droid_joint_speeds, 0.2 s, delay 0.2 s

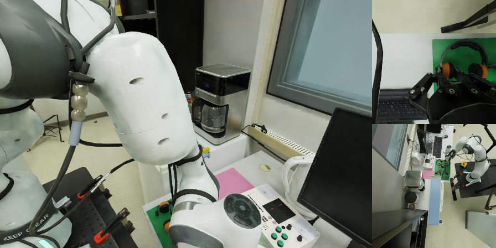R joints -50 38 -2 -127 3 163 -40, 316 -406 55, -1 2 -100, 22 98 2, 35. Camera 106 -503 697, 59 64 -50, 73 -68 -1

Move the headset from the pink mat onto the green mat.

[0.00, -0.01, 0.00, -0.01, 0.00, -0.01, 0.00, 1.00]
